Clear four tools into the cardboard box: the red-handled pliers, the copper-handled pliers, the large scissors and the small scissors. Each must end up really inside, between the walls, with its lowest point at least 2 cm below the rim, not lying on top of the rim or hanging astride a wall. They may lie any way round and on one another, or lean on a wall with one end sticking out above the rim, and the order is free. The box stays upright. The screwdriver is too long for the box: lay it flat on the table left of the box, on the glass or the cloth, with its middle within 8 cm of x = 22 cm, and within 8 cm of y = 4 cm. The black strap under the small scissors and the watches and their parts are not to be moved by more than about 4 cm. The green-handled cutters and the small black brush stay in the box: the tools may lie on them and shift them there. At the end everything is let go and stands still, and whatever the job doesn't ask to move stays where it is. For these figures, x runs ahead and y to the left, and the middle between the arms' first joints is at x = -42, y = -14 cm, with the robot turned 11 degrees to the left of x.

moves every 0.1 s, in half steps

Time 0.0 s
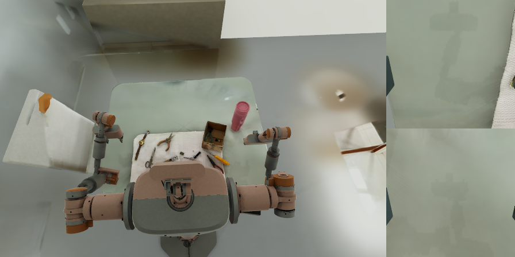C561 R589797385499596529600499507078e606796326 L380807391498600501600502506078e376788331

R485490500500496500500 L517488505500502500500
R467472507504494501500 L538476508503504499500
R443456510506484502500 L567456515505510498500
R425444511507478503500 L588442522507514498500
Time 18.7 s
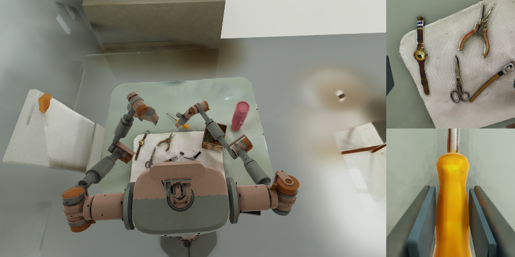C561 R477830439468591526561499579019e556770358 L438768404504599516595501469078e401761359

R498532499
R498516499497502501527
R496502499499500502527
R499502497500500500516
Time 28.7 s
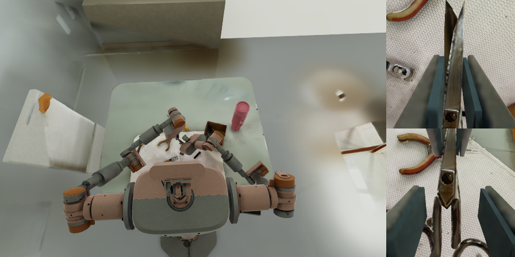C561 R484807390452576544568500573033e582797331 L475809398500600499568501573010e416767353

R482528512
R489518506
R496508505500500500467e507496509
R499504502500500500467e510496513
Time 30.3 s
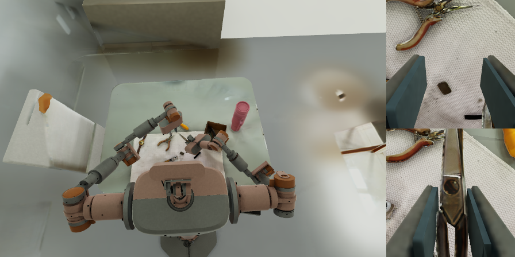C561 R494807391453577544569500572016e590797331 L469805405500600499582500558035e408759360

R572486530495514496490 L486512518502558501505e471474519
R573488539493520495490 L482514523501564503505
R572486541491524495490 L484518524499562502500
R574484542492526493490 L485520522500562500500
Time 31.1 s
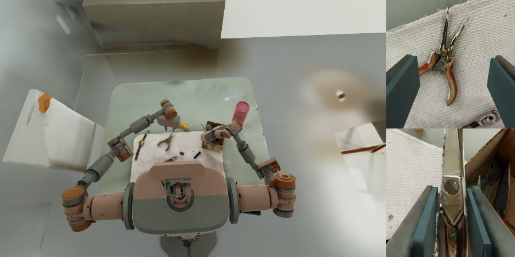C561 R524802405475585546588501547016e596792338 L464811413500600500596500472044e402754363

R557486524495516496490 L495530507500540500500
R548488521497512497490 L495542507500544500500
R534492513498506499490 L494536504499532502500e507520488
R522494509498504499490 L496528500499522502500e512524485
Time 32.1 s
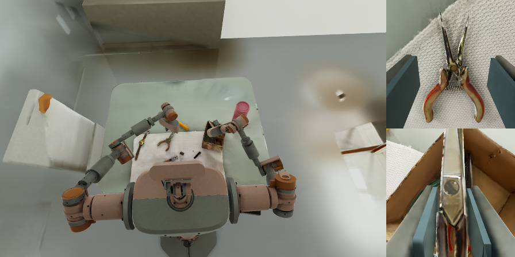C561 R534800409481587545592500540016e599790341 L463820414499600500583501444044e402757361

R504546506500504500490 L504542501
R504576501 L503560499
R501594498 L503566499e519532478
R502590494 L501554498e519530479
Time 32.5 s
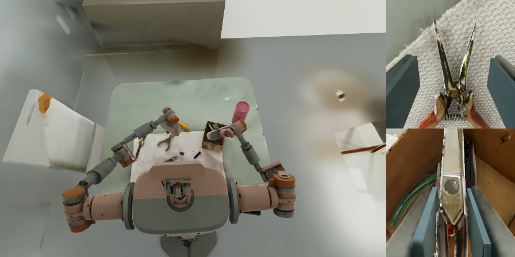C561 R534815410481587546593500538016e602794333 L464832415499600500583501444044e405762358

R501574496 L501536496
R501552498 L501520498
R501534498 L500512500
R501518498500500500521 L500506500500502500460
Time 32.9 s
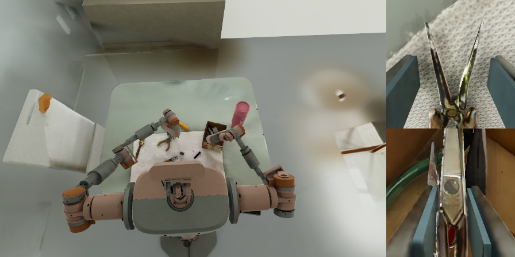C561 R534825409481587546593500538021e604797328 L464835415500600500583501444034e406764357

R501506498500500500521 L500504500500502500460
R500502500500500500511 L500502500500500500476e507508494
L500500500500500500490e507506494
L501502498500500500490
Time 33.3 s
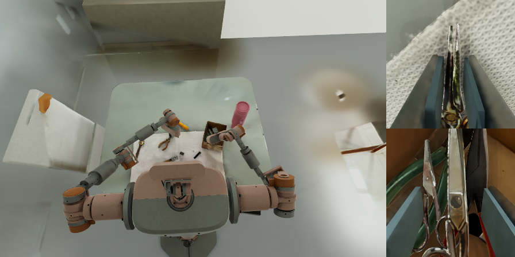C561 R534825409481587546593500538037e604797327 L464835415499600501582501443012e406765356

L500502500500500500490
hold
hold
R500484500 L500480500
R500470500 L498462499
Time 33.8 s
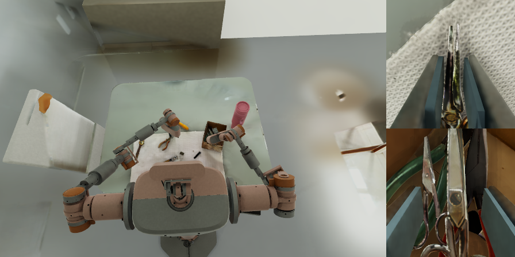C561 R535825409482587545593500538037e604797327 L464835414500600500582501443012e406765356

R498452499 L501458496500486500490
R499434502 L503462497500470500490
R481432493504492501500 L508466490500456500490
R465434486507486505500 L514462486500446500490
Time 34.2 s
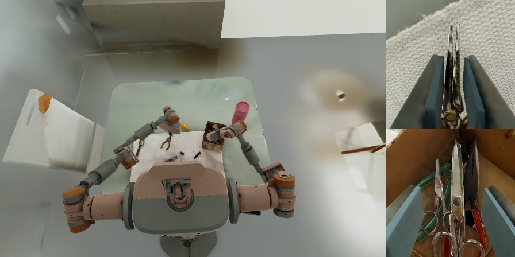C561 R533812408480586546591500541037e602794333 L465826413499600500595501468012e407764356

R441448475509482505505 L515464482500444500490
R425460466509478505505 L516470481500444500490
R418470462508474507505 L514474480500442500490e505502498
R415476458510472508500 L517472479501442498490e502500501
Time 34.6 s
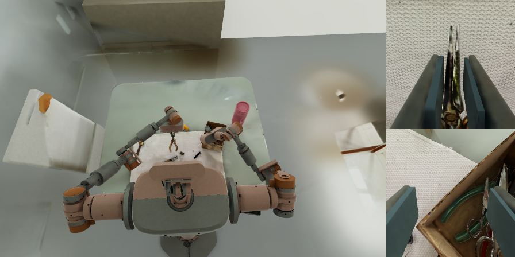C561 R518804402468582547583501555044e597794335 L469820408500600500599500513012e411766355

R413482458510474506500 L517472479500444500490
R415486458509474505500 L514474480500442500490
R415490458508476507506 L517472479500442500490
R415492458508480507506e459510484 L518470475500442500490e506498500
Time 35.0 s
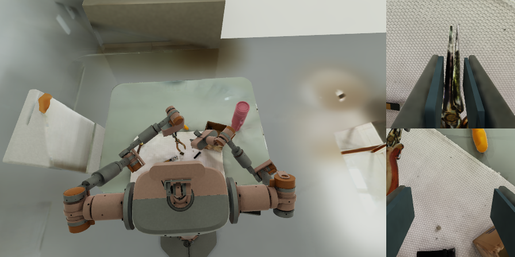C561 R500801394456577546572500569049e591795334 L472815404500600499583501555012e414767353

R427496463505486504500e454508486 L520472476501454498490e497490507
R440498468501492503500 L515476478502466501490
R459498480 L512478479500480500490
R471498487 L517478479500494500490e496488511
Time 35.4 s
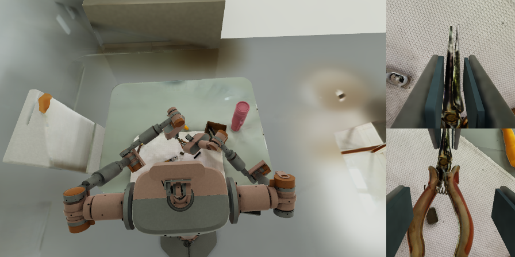C561 R489800388452576544568500574050e584796332 L475810399500600500569500573012e415767353

R486500492 L509488488e489486513
R495500496 L500494500
hold
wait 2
R490518505
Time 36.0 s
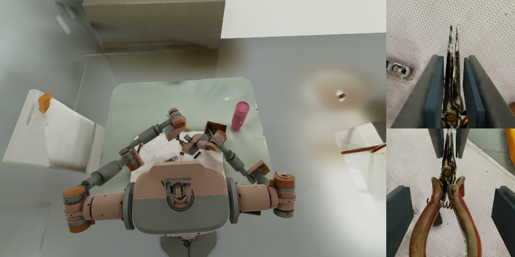C561 R488801388452576544568500574050e583796332 L476809398499600500569501573012e414765355

R480536507
R477542510
R477540515
R484528513
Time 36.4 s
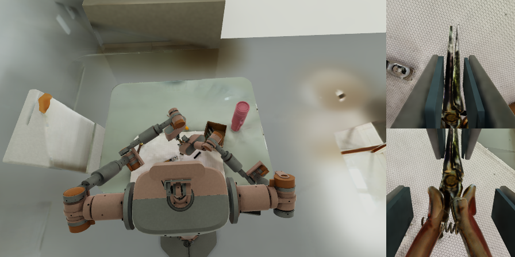C561 R484808390452576544568500573050e582797331 L476809398499600500569501573012e414765355

R491518507
R494508504501500498460
R497502501501500498460e504494512
R500500500500500500466e506494511
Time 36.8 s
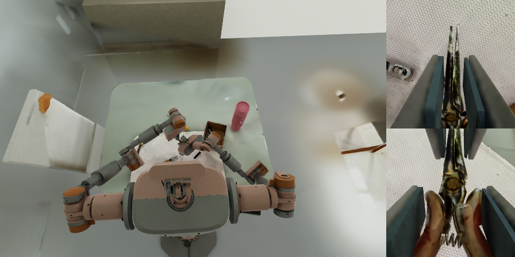C561 R482810391453576544569500573034e582797331 L475809398499600500569501572012e414765355

R498500499500500500466
R500500500500500500466
hold
L500500500500500500524
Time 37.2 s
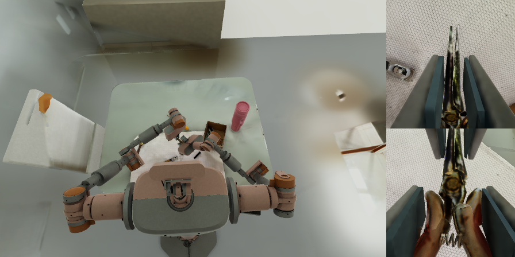C561 R482810391452576544568500573033e583797331 L475809398499600500569501573017e414765355

L500500500500500500524
R521494495500500500468 L490488509500500500512
R542488493500500500468 L480476518e473472524
R574482508498504499469 L455466523500506500500e449468532
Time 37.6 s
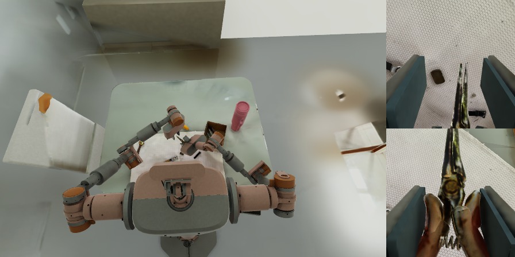C561 R488808390452576544568500573032e587797332 L473806400500600499569501572035e410763357

R596480523496508499490 L430458524500512500500
R607480550493522495490 L408464511500522500510
R605480567490532492490 L398472497500530500510
R605478567488538491490 L394476491502532501511
